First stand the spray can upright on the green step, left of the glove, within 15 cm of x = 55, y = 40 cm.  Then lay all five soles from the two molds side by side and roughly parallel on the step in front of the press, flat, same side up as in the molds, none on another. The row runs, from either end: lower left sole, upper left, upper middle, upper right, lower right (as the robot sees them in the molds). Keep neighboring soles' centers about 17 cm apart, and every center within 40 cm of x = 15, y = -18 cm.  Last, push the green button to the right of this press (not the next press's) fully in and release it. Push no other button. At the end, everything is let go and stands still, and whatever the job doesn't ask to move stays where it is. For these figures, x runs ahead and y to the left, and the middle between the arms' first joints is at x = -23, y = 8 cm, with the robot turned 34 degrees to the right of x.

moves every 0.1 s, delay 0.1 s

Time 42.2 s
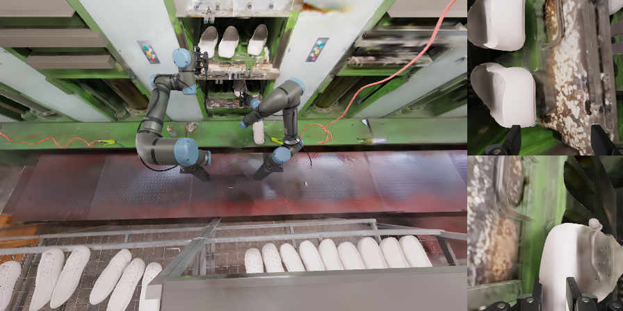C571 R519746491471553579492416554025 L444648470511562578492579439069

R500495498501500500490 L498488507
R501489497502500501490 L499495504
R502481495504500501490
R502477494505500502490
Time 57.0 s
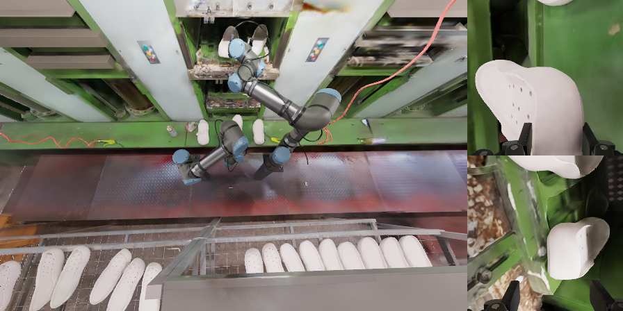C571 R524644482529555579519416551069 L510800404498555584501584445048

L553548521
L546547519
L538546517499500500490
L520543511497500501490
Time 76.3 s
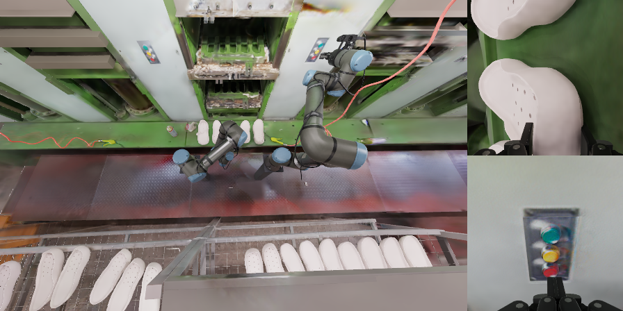C571 R637636467499547588600500501001 L490835414503560580498580440045

L499502499
L499502499
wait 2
L500501500499500501518
L500501500499500500518
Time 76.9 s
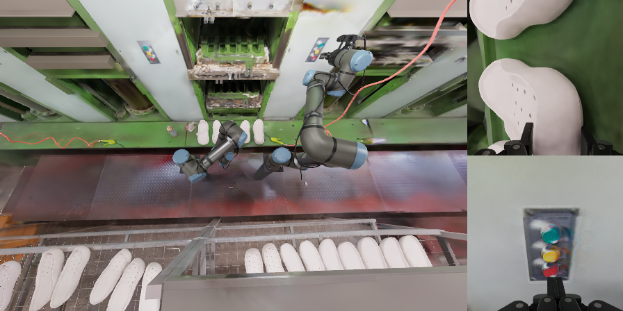C571 R637636467499547588600500501001 L490836413503560580498580440045

L500500500500500500518
L500499500500500500511
hold
hold
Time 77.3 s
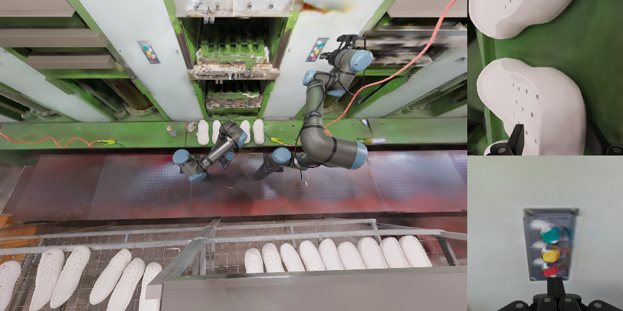C571 R637636467499547588600500501001 L490836413503560580498580440063

hold
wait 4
L500494492
L499488484
L498474474
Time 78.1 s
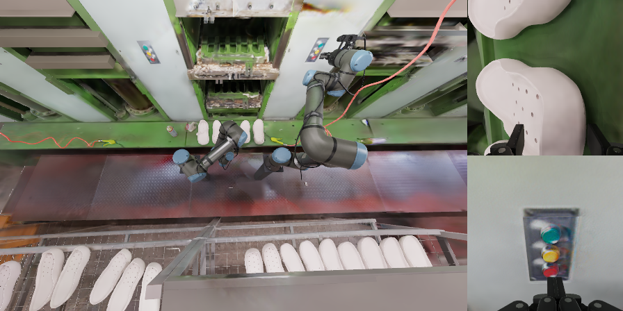C571 R637636467499547588600500501001 L490835412503560580497580440063

L497465471499500500500
L494447478496500500500
L492436488493500500500
L491431496491500500500
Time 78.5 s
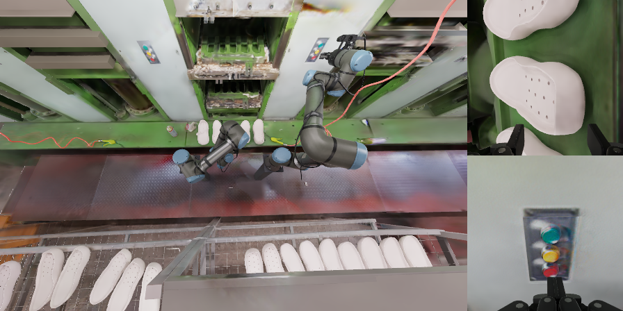C571 R637636467499547588600500501001 L488820403503563578497578437063

L491434497492499500500
L493451498494499500500
L495465499496500500500
L498486500
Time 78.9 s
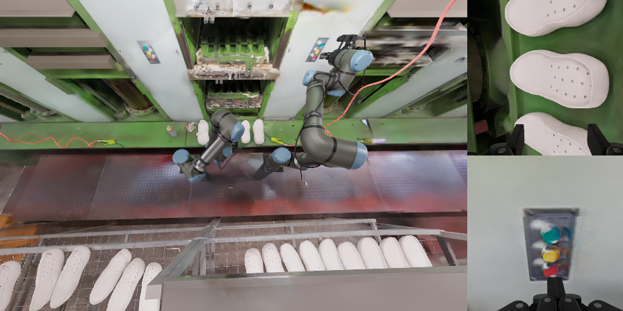C571 R637636467499547588600500501001 L486799402502570572497572430063

L499494500
hold
hold
R500501509
R500502518
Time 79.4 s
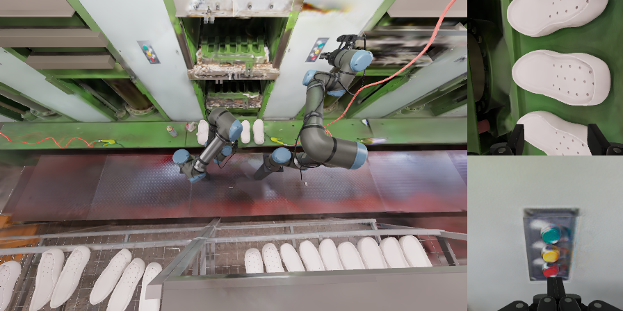C571 R637636467499547588600500501001 L485796402503571571497571429063

R499503531
R499504537
R499504533
R499503525
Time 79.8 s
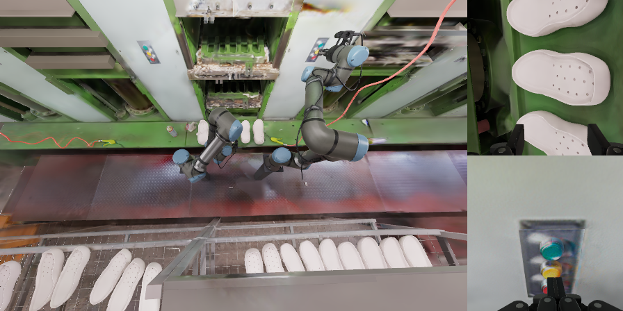C571 R637637478499547588600500501001 L485796402503571571497571429063

R499501515
R499500513
R500500508
R500500507
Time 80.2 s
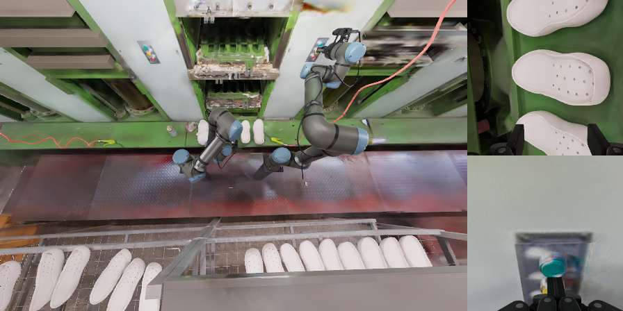C571 R636638484499547588600500501001 L485796402503571571497571429063

R500500505
R500500505
R499500504
R500500504
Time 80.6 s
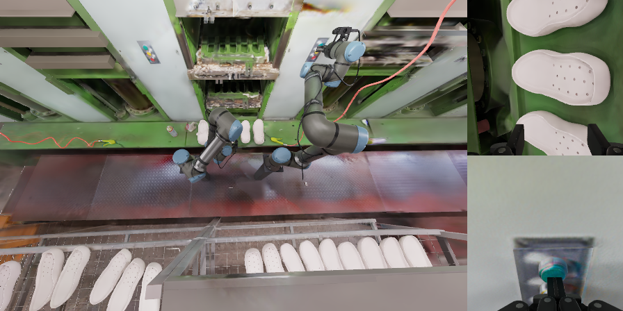C571 R636638485499547588600500501001 L485796402503571571497571429063

R499500503
R500500502
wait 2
R500500494
R500500486
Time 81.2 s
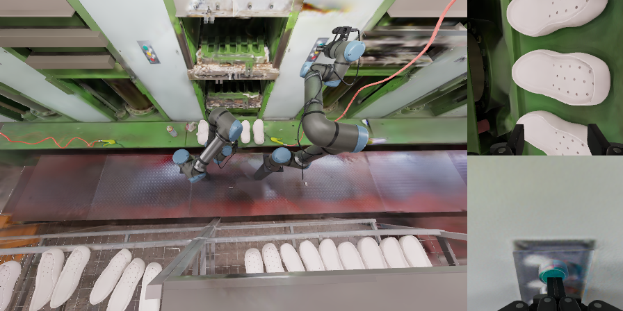C571 R636638486499547588600500501001 L485796402503571571497571429063

R500500471500500501514
R500500462500500500506
R499500460500500500520
R497500464500500500508
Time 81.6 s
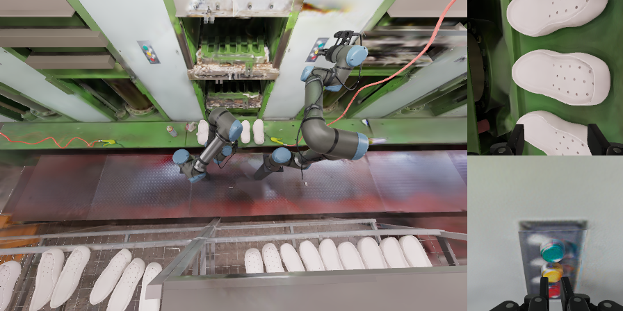C571 R636637476499547588600500501011 L485796402503571571497571429063

R497501467500500500529
R497501467500500500517
R498501468500500500530
R497500468500500500517
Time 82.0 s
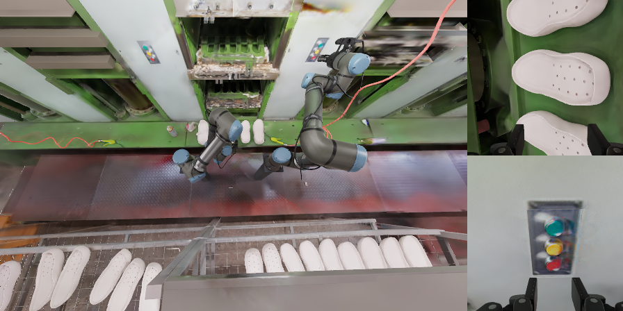C571 R635638464499547588600500501037 L485796402503571571497571429063

R498500472500500500523
R498500477500500500510
R499501488499500500508
R499501495
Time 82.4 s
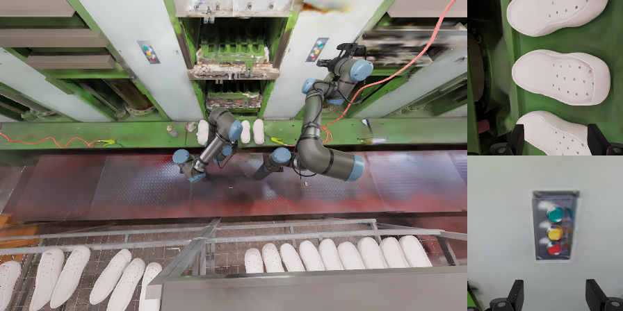C571 R634637454499546589600500501062 L485796402503571571497571429063

hold
hold
hold
hold
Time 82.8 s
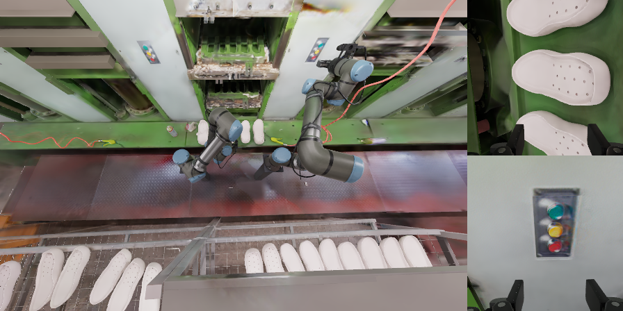C571 R634638454499547588600500501062 L485796402503571571497571429063

hold
hold
hold
hold
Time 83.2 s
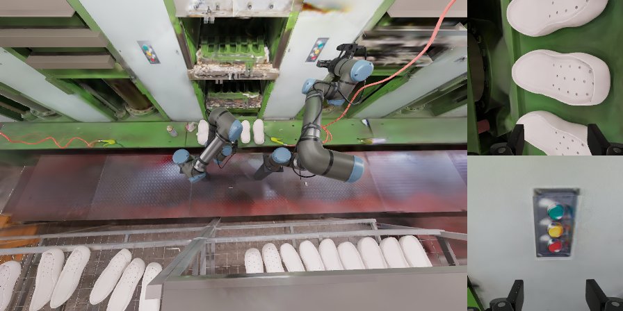C571 R634638454499547588600500501062 L485796402503571571497571429063

hold
hold
hold
hold
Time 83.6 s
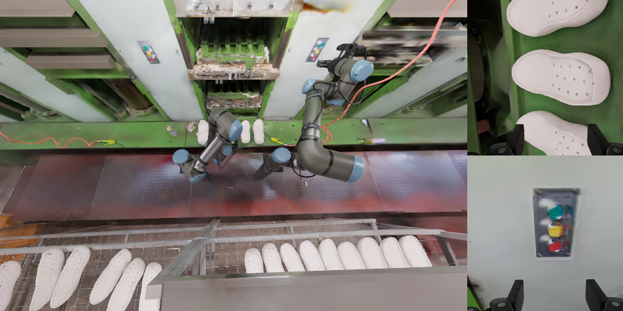C571 R634638454499547588600500501062 L485796402503571571497571429063

hold
hold
hold
hold
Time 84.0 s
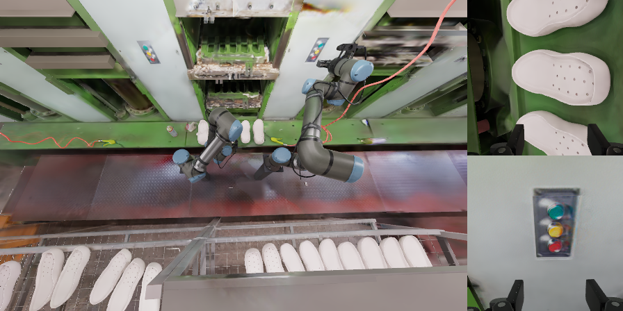C571 R634638454499547588600500501062 L485796402503571571497571429063

done
